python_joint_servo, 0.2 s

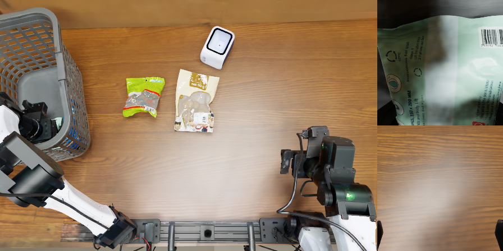R joints -4 41 35 -52 -3 -3, 206 -259 143, 56 1 -83, 1 -100 0, 99. L joints 44 121 89 -56 0 33, 295 531 43, 4 3 -100, 19 -98 -2, 67. Camera 33 34 904, 33 3 -95, -1 -100 -3
right.servo_j([-0.072, 0.717, 0.616, -0.909, -0.059, -0.044])
right.gripper.move(0.099)
left.servo_j([0.767, 2.103, 1.556, -0.974, -0.003, 0.568])
left.gripper.move(0.067)

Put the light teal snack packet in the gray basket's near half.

left.servo_j([0.767, 2.101, 1.549, -0.969, -0.004, 0.575])
left.gripper.move(0.086)
